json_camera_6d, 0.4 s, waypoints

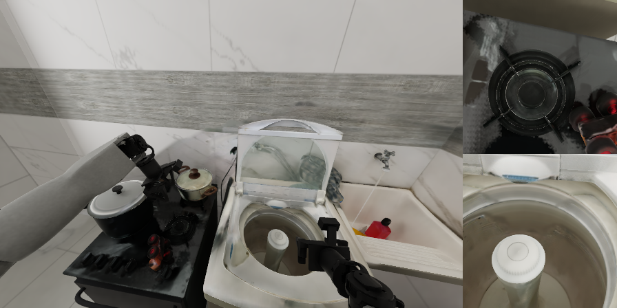R 260 281 477, 5 5 100, 100 3 -5, 89. L -243 143 578, 36 81 46, 7 47 -88, 89. Base. Head 0 29. Camera 593, 2 -88 -47
{"right": {"position": [0.260, 0.281, 0.477], "rotation": [0.036, -0.998, 0.053, 0.998, 0.033, -0.049], "gripper": 0.089}, "left": {"position": [-0.243, 0.143, 0.578], "rotation": [0.928, -0.355, -0.112, 0.073, 0.470, -0.879], "gripper": 0.089}, "base": [0.000, 0.000, 0.000], "head": [0.000, 0.504]}

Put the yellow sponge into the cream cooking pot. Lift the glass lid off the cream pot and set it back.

{"right": {"position": [0.260, 0.281, 0.477], "rotation": [0.036, -0.998, 0.053, 0.998, 0.033, -0.049], "gripper": 0.089}, "left": {"position": [-0.243, 0.143, 0.578], "rotation": [0.928, -0.354, -0.113, 0.073, 0.472, -0.879], "gripper": 0.089}, "base": [0.019, 0.004, 0.008], "head": [0.000, 0.504]}
